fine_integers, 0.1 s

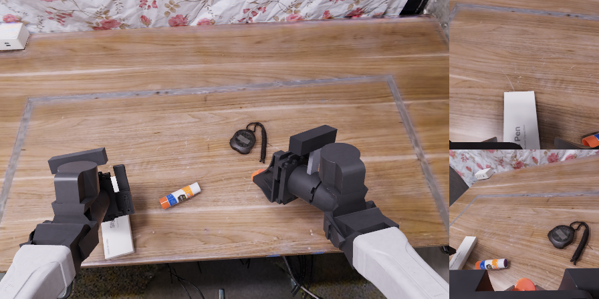R 423 -97 131, 70 57 -44, 43 -82 -37, 24. L 418 231 74, 70 10 -71, 14 -99 0, 74. Camera 150 -2 760, 48 -3 -88, -7 -100 0
42280,-9689,13065,-22574,-2925,-12084,2430,41842,23100,7384,-28460,-2040,-11745,7400

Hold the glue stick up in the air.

42285,-9688,13076,-22566,-2928,-12096,1748,41615,20894,7509,-29482,1256,-11551,7400
